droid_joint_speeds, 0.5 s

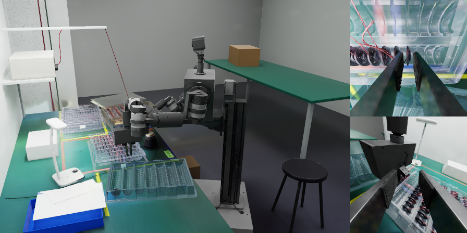R joints 142 -99 4 95 -2 -49 -133, 435 154 187, 51 81 -30, 86 -48 16, 33. L joints -7 63 14 -98 -95 78 -6, 461 273 53, 0 -1 -100, -90 -44 0, 14. Torso joints 492. Base. Camera 21 1835 865, 10 -93 -34, -99 -11 0

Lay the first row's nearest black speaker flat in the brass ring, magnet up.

[0.00, 0.00, 0.00, 0.00, 0.00, 0.00, 0.00, 0.63, 0.00, 0.00, 0.00, 0.00, 0.00, 0.00, 0.00, 1.00, 0.000, 0.000, 0.000, 0.000]
